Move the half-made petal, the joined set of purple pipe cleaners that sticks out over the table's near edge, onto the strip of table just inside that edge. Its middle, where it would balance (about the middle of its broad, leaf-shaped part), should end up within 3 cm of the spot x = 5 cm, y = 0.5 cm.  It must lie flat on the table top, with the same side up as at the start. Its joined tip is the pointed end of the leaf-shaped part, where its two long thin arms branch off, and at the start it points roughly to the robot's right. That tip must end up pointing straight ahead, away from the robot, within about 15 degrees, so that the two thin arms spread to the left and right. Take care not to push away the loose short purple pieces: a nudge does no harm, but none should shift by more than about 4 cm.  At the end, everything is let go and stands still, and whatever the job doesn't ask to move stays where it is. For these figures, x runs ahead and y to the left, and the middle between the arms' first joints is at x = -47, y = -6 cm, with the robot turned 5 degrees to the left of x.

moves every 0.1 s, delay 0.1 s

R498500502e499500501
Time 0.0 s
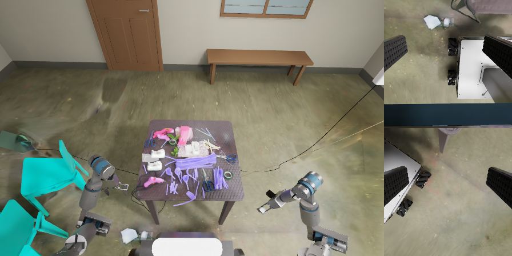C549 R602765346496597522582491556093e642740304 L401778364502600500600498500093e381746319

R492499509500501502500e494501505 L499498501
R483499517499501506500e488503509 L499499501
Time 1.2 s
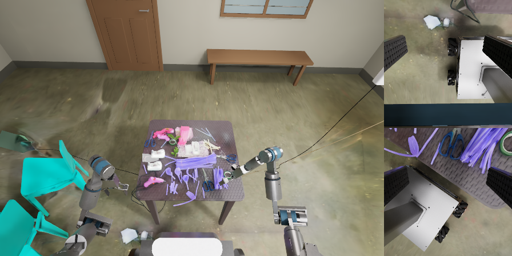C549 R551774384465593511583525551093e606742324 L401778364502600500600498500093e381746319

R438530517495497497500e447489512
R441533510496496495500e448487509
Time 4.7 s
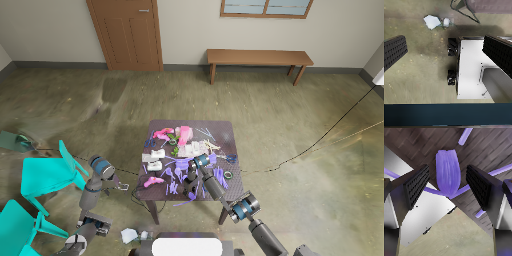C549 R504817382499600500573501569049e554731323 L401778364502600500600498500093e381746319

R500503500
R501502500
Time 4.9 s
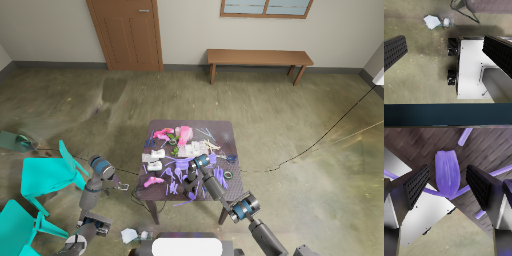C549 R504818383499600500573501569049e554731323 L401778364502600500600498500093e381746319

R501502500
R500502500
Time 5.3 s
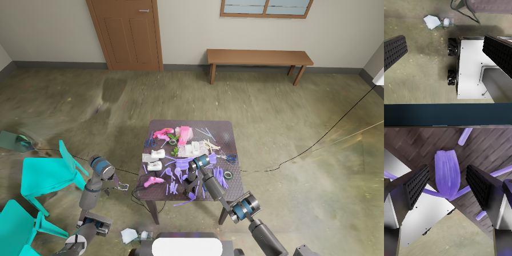C549 R504819383499600500573501569049e554731323 L401778364502600500600498500093e381746319

R501502500
hold
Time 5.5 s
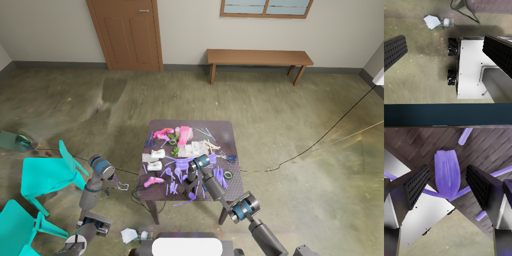C549 R504819383499600500573501569049e554731323 L401778364502600500600498500093e381746319

hold
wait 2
R500500500500500500475
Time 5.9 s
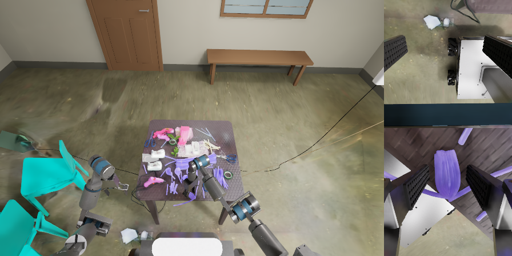C549 R504819383499600500573501569049e554731323 L401778364502600500600498500093e381746319

R500500500500500500475
R500500500500500500486
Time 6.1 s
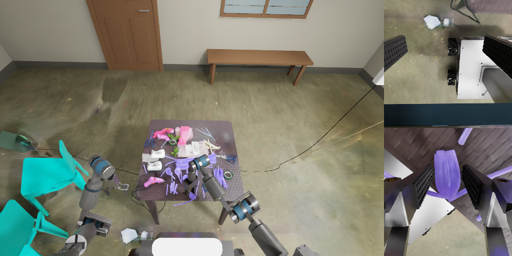C549 R504819383499600500573501569030e554731323 L401778364502600500600498500093e381746319

R500500500500500500495
R500500500500500500495
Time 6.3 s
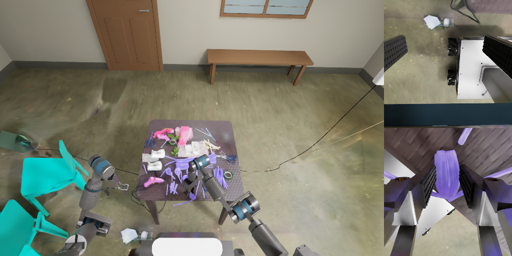C549 R504819383499600500573501569030e554731323 L401778364502600500600498500093e381746319

R500500500500500500495
R500501500500500500505
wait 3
R500498500
R500496500
R500491500
R500488500
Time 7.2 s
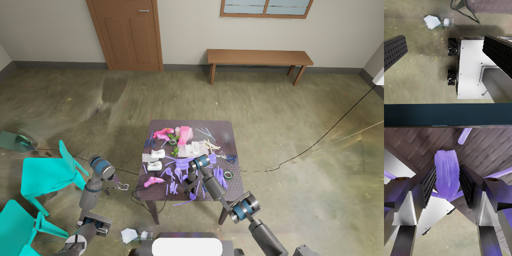C549 R505818382499600500572501569030e554731323 L401778364502600500600498500093e381746319

R500487500
R500487500
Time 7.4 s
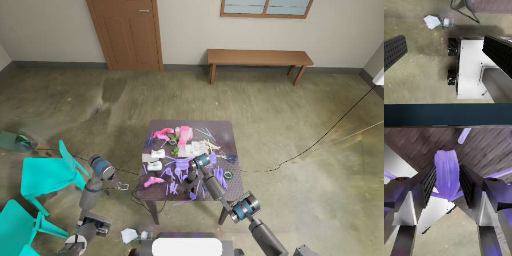C549 R505815382500600500572500569030e554731323 L401778364502600500600498500093e381746319

R499486500500497500500
R499486500500493500500
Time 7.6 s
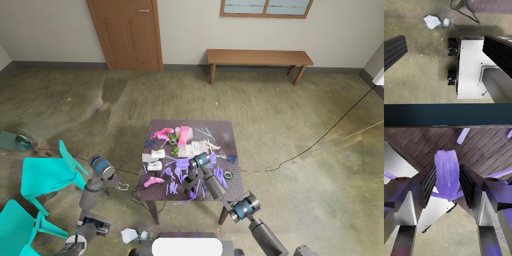C549 R505812382500600500571500570030e554730324 L401778364502600500600498500093e381746319

R499491501500495500500
R498493501501490500500
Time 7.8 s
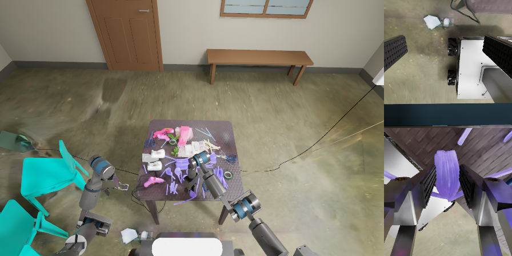C549 R505810383500600500568500573030e554730324 L401778364502600500600498500093e381746319

R497492501501483500500
R497493500501483500500
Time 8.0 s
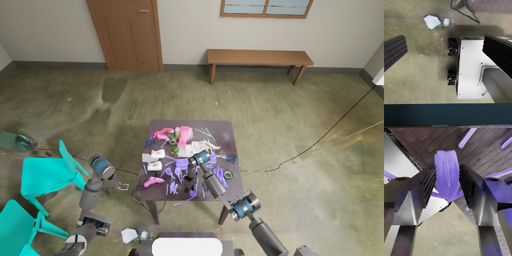C549 R504808383499600501557500582030e554729324 L401778364502600500600498500093e381746319

R496493501501483500500
R496496501501483500500
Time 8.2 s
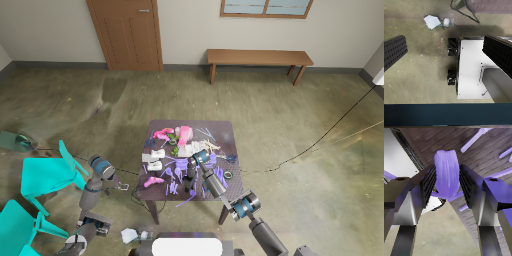C549 R503807383499600502546499589030e554729325 L401778364502600500600498500093e381746319

R496498501501483500500
R495499501501482499500
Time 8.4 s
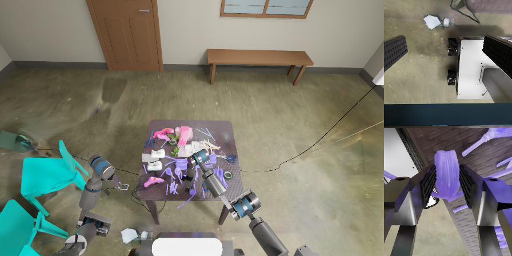C549 R503806383499600502537498593030e554728325 L401778364502600500600498500093e381746319

R495500501501482499500
R495500501501483500500
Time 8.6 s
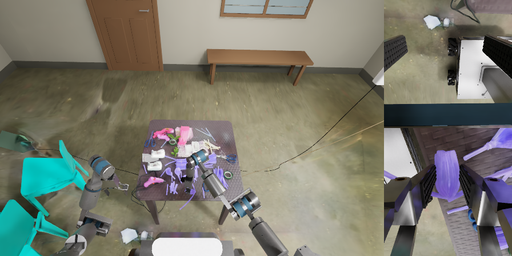C549 R502806383500600503519497598030e554728325 L401778364502600500600498500093e381746319

R496500501501483500500
R496500501501482499500
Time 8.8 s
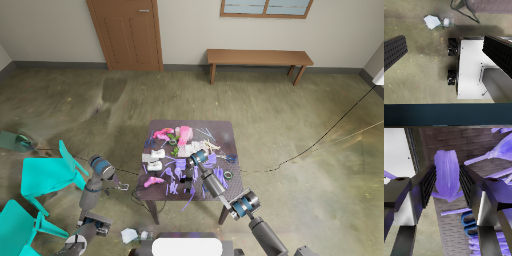C549 R501807383499600503509497600030e554728325 L401778364502600500600498500093e381746319

R495500501501482499500
R495500501501483499500
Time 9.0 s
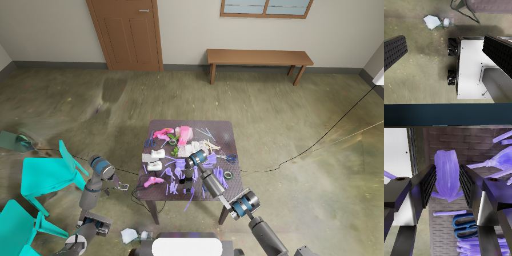C549 R500807384499600504491496600030e553727325 L401778364502600500600498500093e381746319

R495499501501483499500e495500496
R495499501501482499500e495501496
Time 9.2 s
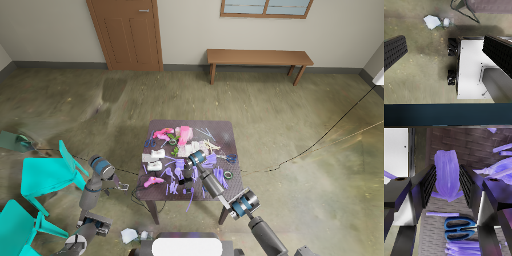C549 R499806384500600505477495597030e552727325 L401778364502600500600498500093e381746319

R495500500501483499500
R496500501501483499500
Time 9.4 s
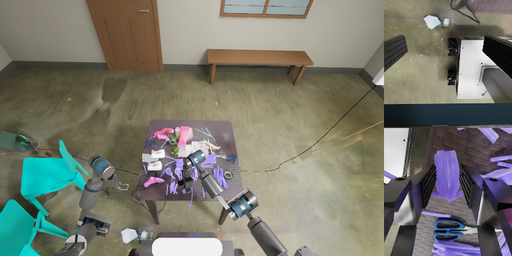C549 R498806384500600506467494594030e552727324 L401778364502600500600498500093e381746319

R496500501501482499500
R496500501501482499500
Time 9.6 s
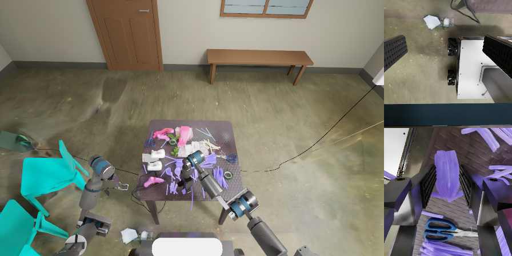C549 R497806384500600506455494589030e551727324 L401778364502600500600498500093e381746319

R496500501501483499500
R496500501501483499500
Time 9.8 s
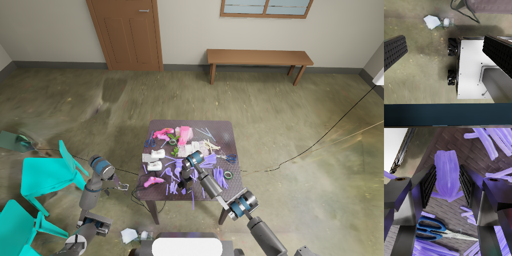C549 R496807385499600507440494580030e551726324 L401778364502600500600498500093e381746319

R496500500501483499500
R497501500501483498500
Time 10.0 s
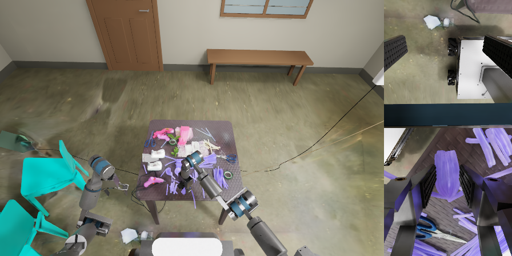C549 R496807385499600508430494571030e551726325 L401778364502600500600498500093e381746319

R498502501501482498500
R498503501501482499500
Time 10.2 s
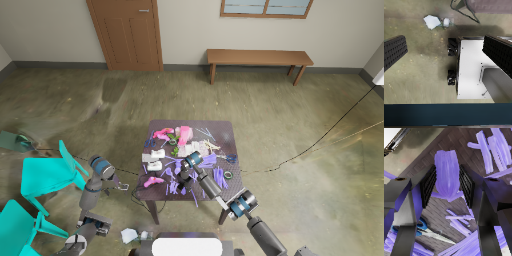C549 R495807385500600509420494560030e551726324 L401778364502600500600498500093e381746319

R498505500501483499500
R498508500501483498500e496505494
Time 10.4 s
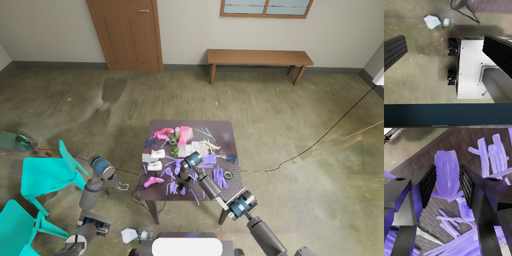C549 R494808385499600510412495548030e551727324 L401778364502600500600498500093e381746319

R498508500501484498500e495504494
R499505499501491499500
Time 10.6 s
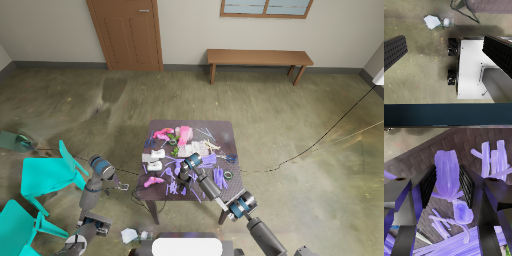C549 R494810385500599511407496536030e551728323 L401778364502600500600498500093e381746319

R500505500501492499500
R500506500500490499500
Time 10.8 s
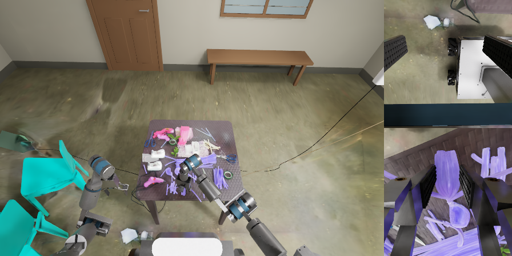C549 R494811385499599511405496530030e550729323 L401778364502600500600498500093e381746319

R499505500500491499500
R499504501501493499500
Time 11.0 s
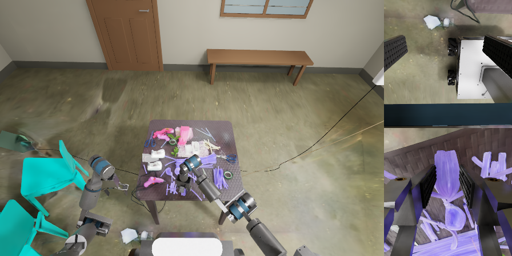C549 R494812385499599511403497523030e551729322 L401778364502600500600498500093e381746319

R500504500501495499500
R501505499500496500500
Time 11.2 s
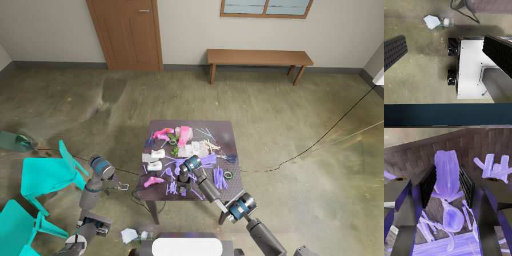C549 R494813385500599512402498519030e551729322 L401778364502600500600498500093e381746319

R500504500500496500500
R500504500500496499500
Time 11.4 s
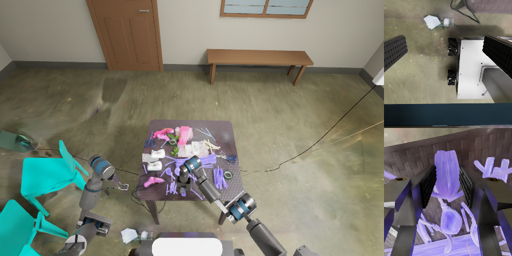C549 R494814385499599512401497516030e551730322 L401778364502600500600498500093e381746319

R499503500500497500500
R500502500500498500500
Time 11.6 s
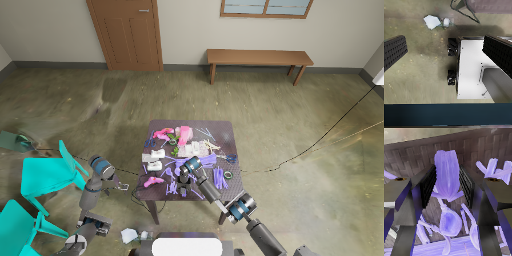C549 R494814385500599512401498514030e551730322 L401778364502600500600498500093e381746319

R500502500
R500503500e496502496
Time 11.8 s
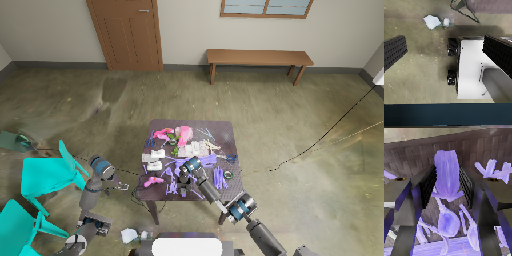C549 R494815385499599512401498513030e551730322 L401778364502600500600498500093e381746319

R500502500e496502495
R499502499
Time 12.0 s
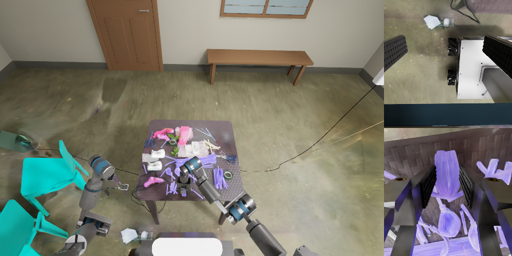C549 R494815385500599512401498513030e550731321 L401778364502600500600498500093e381746319

R499502500
R500503500
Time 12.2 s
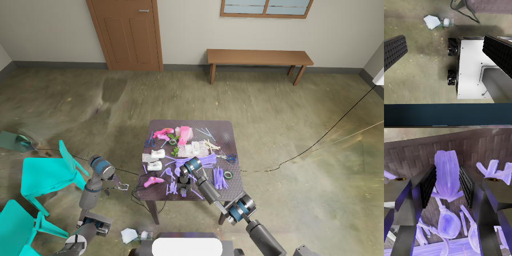C549 R494816385500599512401498513030e550731321 L401778364502600500600498500093e381746319

R500503500
R500502500
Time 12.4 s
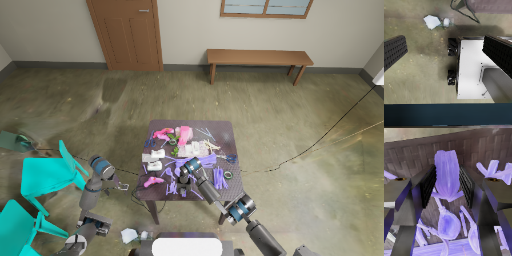C549 R494816385499599512401498513030e550731321 L401778364502600500600498500093e381746319

R500502500
R500502500
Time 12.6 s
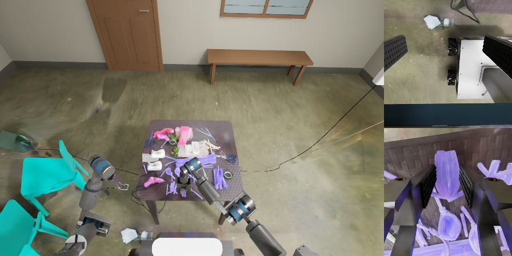C549 R494817385500599512401498513030e550731321 L401778364502600500600498500093e381746319

R500502500
hold
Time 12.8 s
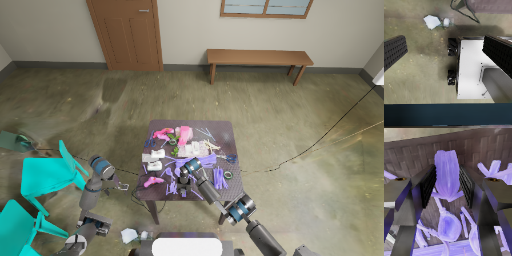C549 R494817385500599512401498513030e550731321 L401778364502600500600498500093e381746319

hold
hold
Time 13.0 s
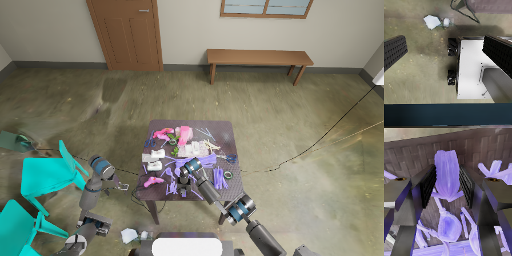C549 R494817385500599512401498513030e550731321 L401778364502600500600498500093e381746319

hold
R500499500500500500540
R500499500500500500540
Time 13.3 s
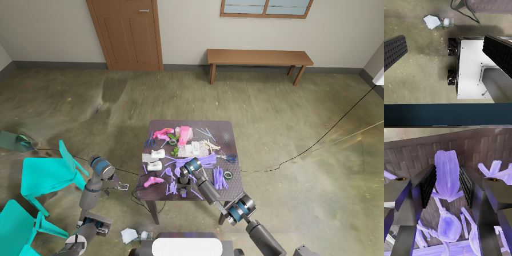C549 R494817385500599512401498513041e550731321 L401778364502600500600498500093e381746319

R500497500500500500540
R500496500500500500533
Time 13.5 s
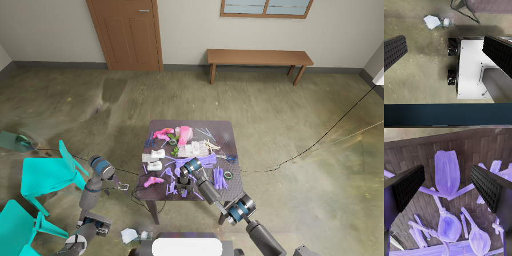C549 R494817385500599512401498513072e550731321 L401778364502600500600498500093e381746319

R500493500500500500520
R500490499500500500509
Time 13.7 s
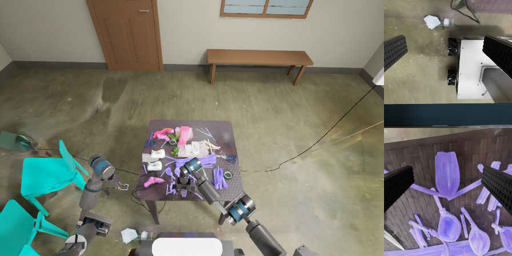C549 R494816385500599512401498513091e550731321 L401778364502600500600498500093e381746319

R500488499
R500487500
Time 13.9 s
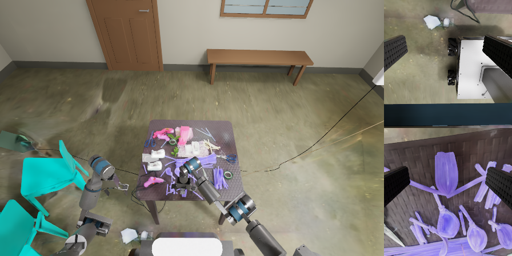C549 R494814384500599512401498512091e550730321 L401778364502600500600498500093e381746319

R500492500
R500491500
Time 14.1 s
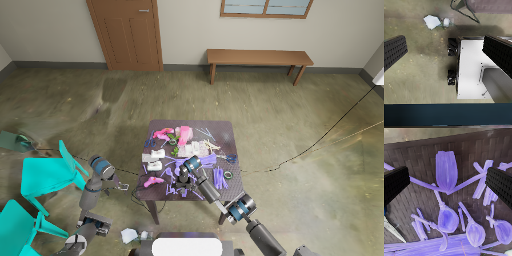C549 R494812385500599512401498512091e550730321 L401778364502600500600498500093e381746319

R500488499
R500492500
